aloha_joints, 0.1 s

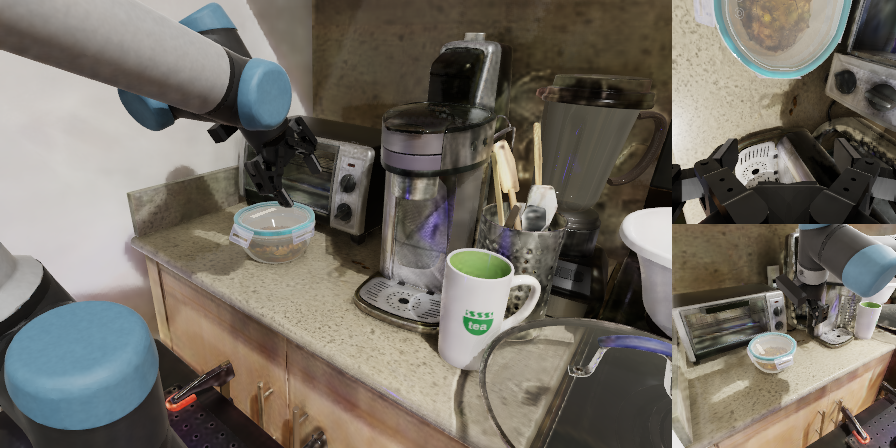R joints -173 -109 130 -136 -107 -91, 405 116 180, 42 -23 -87, 90 14 40, 85. Camera -86 -375 415, 70 59 -40, 65 -76 1
[-3.013, -1.899, 2.276, -2.372, -1.860, -1.595, 1.00]

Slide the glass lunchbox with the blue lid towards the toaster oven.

[-3.018, -1.927, 2.254, -2.328, -1.861, -1.600, 1.00]
